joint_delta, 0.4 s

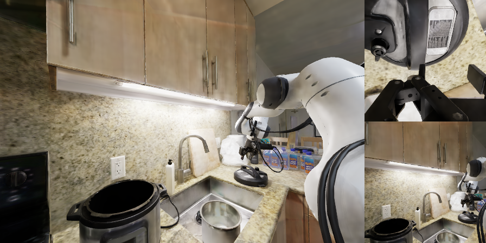R joints -58 37 -1 -87 22 142 -37, 443 -657 315, 36 -18 -92, 58 81 7, 57. Camera 110 327 588, 71 -71 1, -71 -71 -2

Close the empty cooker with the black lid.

R534581442602446484616499
